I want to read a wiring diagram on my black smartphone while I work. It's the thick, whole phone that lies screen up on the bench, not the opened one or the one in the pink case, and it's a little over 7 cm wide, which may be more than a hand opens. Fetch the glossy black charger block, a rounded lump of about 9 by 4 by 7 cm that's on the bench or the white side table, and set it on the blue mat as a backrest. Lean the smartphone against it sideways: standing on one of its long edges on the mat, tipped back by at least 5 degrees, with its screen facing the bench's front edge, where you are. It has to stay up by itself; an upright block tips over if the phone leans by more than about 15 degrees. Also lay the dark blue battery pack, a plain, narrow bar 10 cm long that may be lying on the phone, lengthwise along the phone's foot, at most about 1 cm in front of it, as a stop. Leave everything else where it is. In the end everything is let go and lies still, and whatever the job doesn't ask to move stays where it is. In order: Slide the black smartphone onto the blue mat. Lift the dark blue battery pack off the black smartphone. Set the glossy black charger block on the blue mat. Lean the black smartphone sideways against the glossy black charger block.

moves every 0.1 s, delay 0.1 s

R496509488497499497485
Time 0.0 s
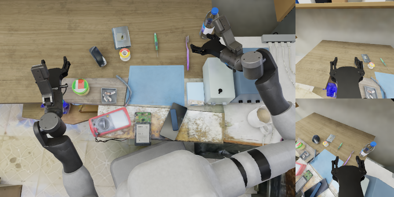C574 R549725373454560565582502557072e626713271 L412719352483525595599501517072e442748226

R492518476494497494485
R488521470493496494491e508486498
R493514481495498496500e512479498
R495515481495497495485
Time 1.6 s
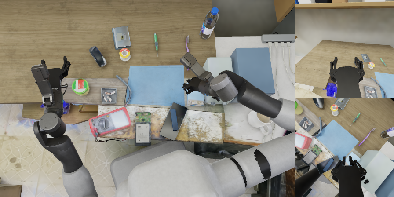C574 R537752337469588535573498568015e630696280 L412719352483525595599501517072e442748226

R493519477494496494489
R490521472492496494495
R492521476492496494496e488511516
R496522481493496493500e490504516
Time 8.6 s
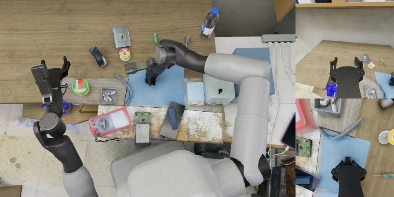C574 R497785352471595494483501599000e580688323 L412719352483525595599501517072e442748226

R495500504500497501500
R494500505
R496500504
R498499502
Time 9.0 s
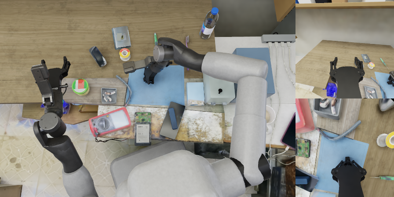C574 R495785353470595493480501598000e579688323 L412719352483525595599501517072e442748226

R499500500
hold
R499501500
R500500500
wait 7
R506487491501506505526
R511474483502511510526
R515473475502513513535
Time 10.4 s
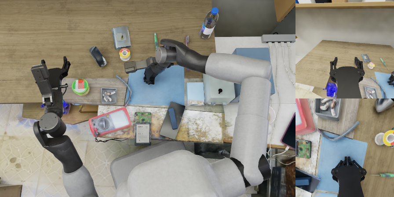C574 R498780351464593499489497599020e587688321 L412719352483525595599501517072e442748226

R515478471502512513520
R511488478500507507510
R511492478500507507510
R514492474502510510508
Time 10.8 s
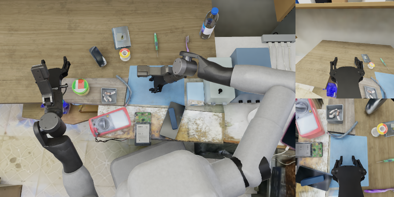C574 R503773343451587508504493600042e606689311 L412719352483525595599501517072e442748226

R515496476501508508505
R513495475500507508509
R516493473501510510509
R515497475501508507506
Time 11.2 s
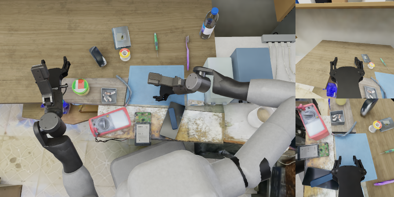C574 R510771333442579518519492598053e618689300 L412719352483525595599501517072e442748226

R514498473500508508509
R517495472501510510508
R517499475500508507506
R514499474500508507510
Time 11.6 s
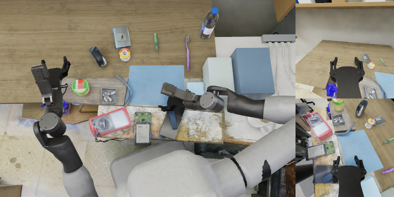C574 R516770324436572527532493595062e627686288 L412719352483525595599501517072e442748226

R516498471501510509509
R516501471500508507505
R514503470500507506500
R514503468501509508500
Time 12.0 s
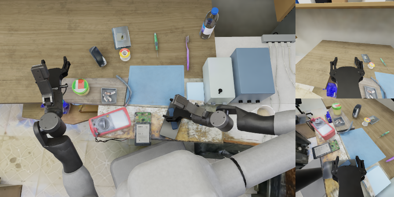C574 R521768314432562538544493590070e632683280 L412719352483525595599501517072e442748226

R515506465499509508500
R514509464499509507500
R512509466500509506500
R510510468499507506500
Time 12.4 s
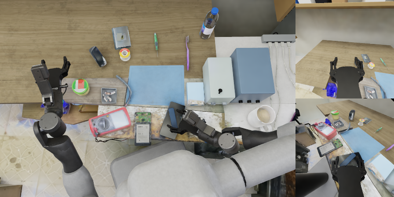C574 R526770302430552549556498583070e632683279 L412719352483525595599501517072e442748226

R508509477499505504500
R506510482
R504508485
R504508488
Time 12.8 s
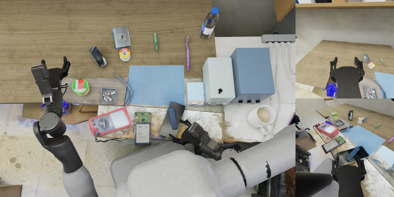C574 R529773294431550552560500580070e631687281 L412719352483525595599501517072e442748226

R503506490
R503505492e501504497
R502505493e501503496
R502505494
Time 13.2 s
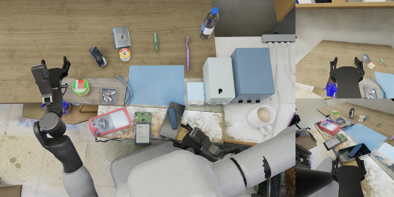C574 R530775290431551552560500580070e631689281 L412719352483525595599501517072e442748226

R502504494
R502503494
R501503496
R501502499
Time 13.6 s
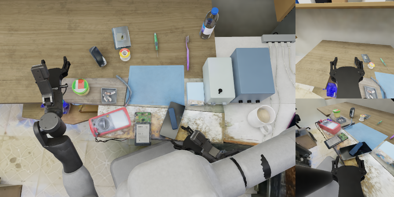C574 R530776288431550552560500580070e631690280 L412719352483525595599501517072e442748226

hold
hold
R500509501
R500517501
R498515503
